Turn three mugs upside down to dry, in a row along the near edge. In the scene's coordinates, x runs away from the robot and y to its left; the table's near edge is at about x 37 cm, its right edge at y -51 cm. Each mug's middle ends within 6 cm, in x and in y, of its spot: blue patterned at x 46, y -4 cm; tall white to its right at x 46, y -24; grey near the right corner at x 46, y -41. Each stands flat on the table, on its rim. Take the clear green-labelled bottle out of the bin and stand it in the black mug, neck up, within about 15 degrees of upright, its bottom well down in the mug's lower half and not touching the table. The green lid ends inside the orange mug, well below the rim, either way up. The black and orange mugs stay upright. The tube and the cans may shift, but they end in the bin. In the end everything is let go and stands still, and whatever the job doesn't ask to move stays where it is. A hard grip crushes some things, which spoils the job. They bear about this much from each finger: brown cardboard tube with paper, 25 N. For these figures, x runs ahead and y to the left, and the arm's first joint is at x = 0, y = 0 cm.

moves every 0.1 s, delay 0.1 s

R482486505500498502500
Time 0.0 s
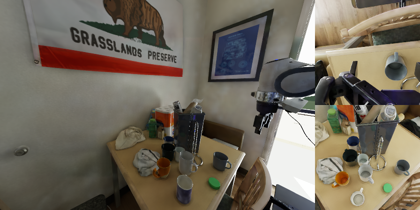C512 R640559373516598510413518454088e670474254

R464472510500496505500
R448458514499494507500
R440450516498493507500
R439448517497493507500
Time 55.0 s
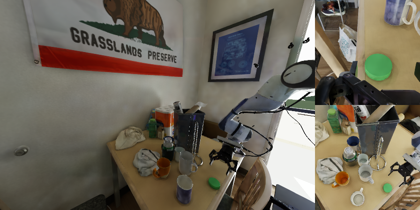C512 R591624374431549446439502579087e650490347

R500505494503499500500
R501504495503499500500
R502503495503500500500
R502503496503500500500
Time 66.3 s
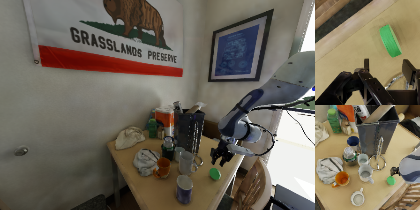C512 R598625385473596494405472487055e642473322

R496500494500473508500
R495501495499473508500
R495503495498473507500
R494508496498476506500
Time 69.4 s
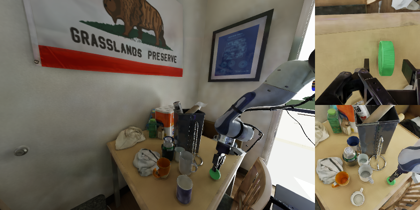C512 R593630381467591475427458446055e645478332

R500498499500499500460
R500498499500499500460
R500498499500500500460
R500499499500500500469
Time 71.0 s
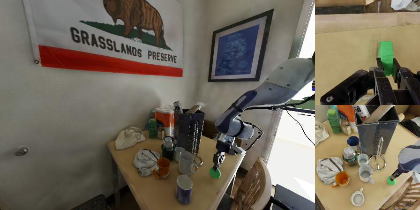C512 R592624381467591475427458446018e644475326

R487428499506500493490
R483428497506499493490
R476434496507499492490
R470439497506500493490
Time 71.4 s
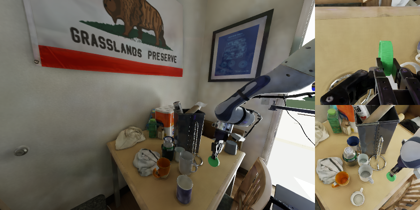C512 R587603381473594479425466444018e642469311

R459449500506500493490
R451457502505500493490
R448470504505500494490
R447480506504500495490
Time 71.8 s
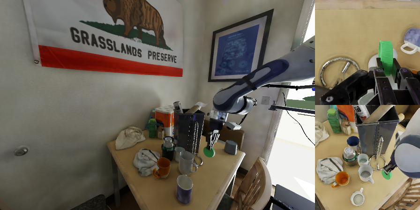C512 R575588380480597486422476442018e641466300

R449487507503500496490
R448493508502500497490
R446498509501499497490
R444501509500499498490
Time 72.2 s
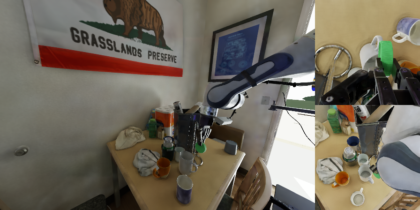C512 R563583380485598491421483441018e639467301

R441505509500499498490
R440508510500500498490
R440511509500500498490
R440515509500500498490
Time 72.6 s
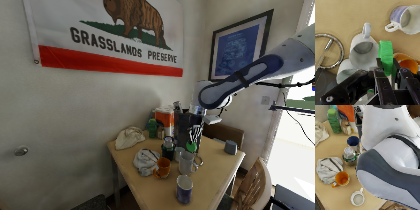C512 R548583381490599495421489440018e635470310

R440518508500499498490
R441520508500499498490
R442524509500500497490
R444527510500500497490
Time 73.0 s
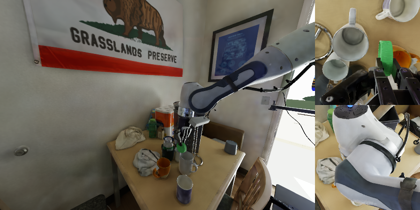C512 R534586381494600498420494440018e628475319

R447528510500500497490
R459524509
R464524509
R470523509499500499490
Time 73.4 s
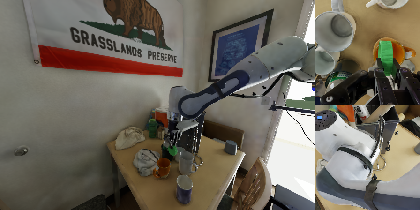C512 R523591381498600500420498440018e621481326

R473522508
R475521506
R477520505499500499490
R480518505
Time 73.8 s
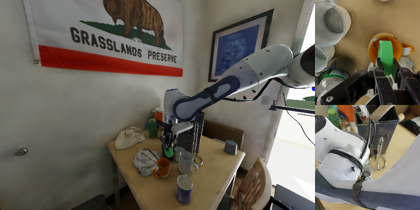C512 R518595382499600500420500440018e617485329

R482517505
R483516504
R484516504499500500490
R484516504
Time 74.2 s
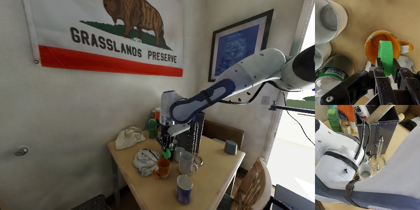C512 R515597383500600501420501440018e614487330

R486514504
R488513503
R491511504
R492510504
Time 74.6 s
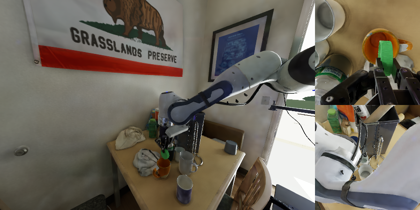C512 R513598383500600501420501440018e613489331

R493510503
R493510503
R494510502
R495507501
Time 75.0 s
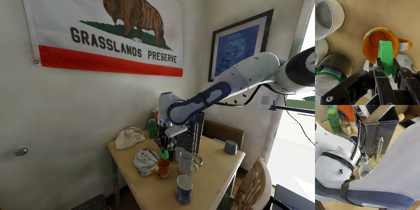C512 R512600384500600501420501440018e612490332

R497504501
hold
R499498500
R500497499
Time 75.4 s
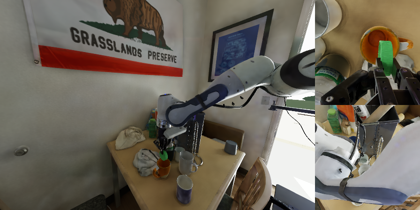C512 R511601384500600500420500440018e611492333

R501497498
R502498498
R502499498
R503499499
R502499499
R502499499
R502498499
R503513499
R504528499
R504528499
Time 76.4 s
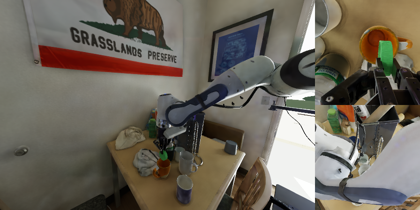C512 R512602383501600500420500440018e611492333

R501534502
R497536504
R495538505
R494540504502501502490
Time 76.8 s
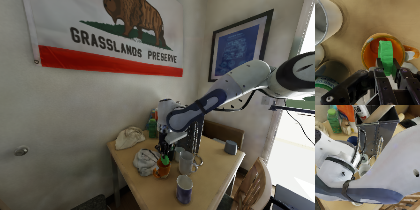C512 R514610383502600499421501439018e610494335

R493538504502501502490
R492534503502501502490
R493529503502502503490
R493521504502503503490
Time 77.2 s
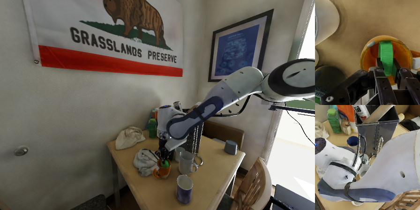C512 R513619383503600499422501438018e608498337

R494519504502503502490
R494517504501503502490
R494517503501503502490
R494518504502503502490
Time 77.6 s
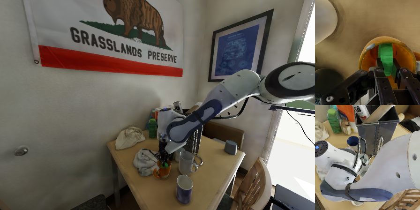C512 R514621383502600499422501438018e607499338

R493519504502503502490
R493520504502503502490
R493517503501503502490
R493514504501503502490
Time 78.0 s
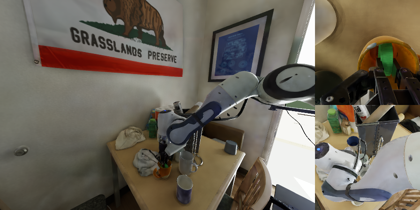C512 R514625383503600499422501438018e606500338

R492511504502503503490
R492509505502503503490
R492508505502503503490
R493508504502503502490
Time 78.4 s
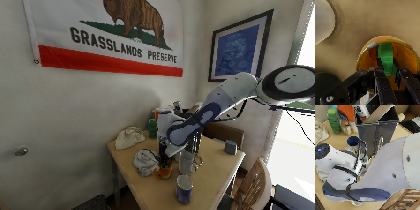C512 R513625383502600499421501438018e606501338

R494507503501502502490
R495505503
R496503503
R497501502
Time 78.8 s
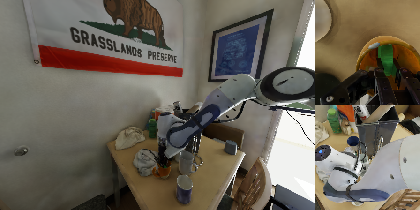C512 R513627383501600500420501439018e605502338

R498500501
hold
hold
hold
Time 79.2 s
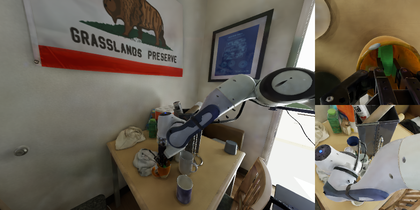C512 R512627384500600500420500440018e605502339

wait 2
R500500500500500500514
R500500500500500500510
R500500500500500500510
hold
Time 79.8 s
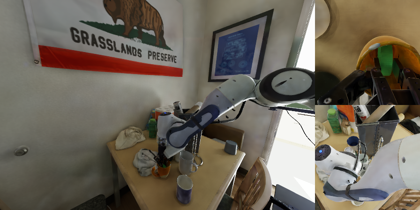C512 R512627384500600500420500440028e605502339

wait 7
R501492500
R501485500
R504471499
R507458497
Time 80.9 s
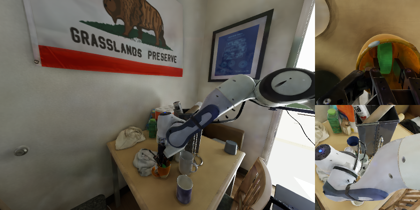C512 R511626384499600501420500440028e605502338

R515449494501500500500
R524445489500501500500
R537447484501501500500
R548450481501501500500
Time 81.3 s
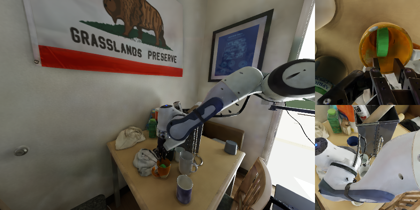C512 R511613386496600505420500441028e609494334

R556459480502501501500
R560466479502501502500
R554476480502500502500
R556484479503500503500
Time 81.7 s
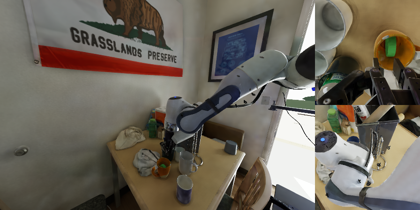C512 R521603385496600508418501442028e617484328

R556489479504500504500
R554493480504500504500
R557495480504500504500
R558497481504500503500
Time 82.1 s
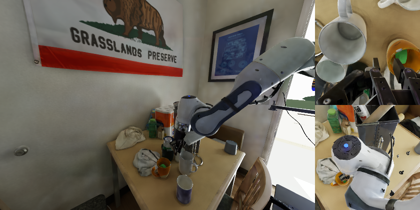C512 R535601382491599513417500444028e626475319

R556497482504500503500
R545497485504499502500
R539501487504499502500
R533504489503499502500
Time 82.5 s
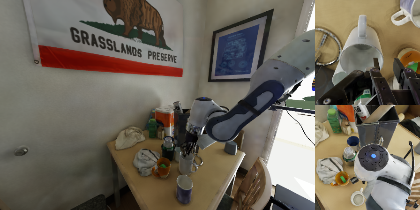C512 R546601379489598517417500445028e631471313

R530507491503499502500
R527507493
R524506495
R521504496503499500500
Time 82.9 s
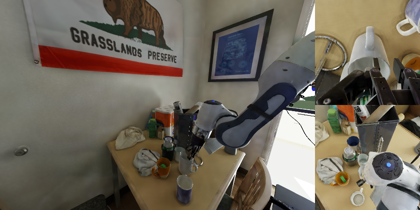C512 R552604377487597519416499446028e633470310

R519502497503498500500
R518502498503499500500
R518502497
R517501497
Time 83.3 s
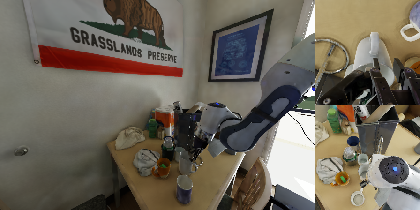C512 R555606376486597520417499444028e633470310

R515500498
R512498498
R510497499
R509496499
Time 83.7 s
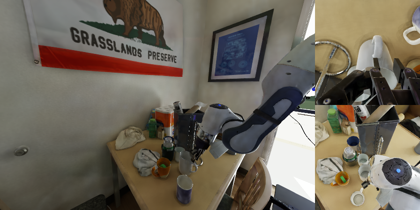C512 R556607376486597520417499444028e634469309

R509497499
R508497499
R506498498
R503498498
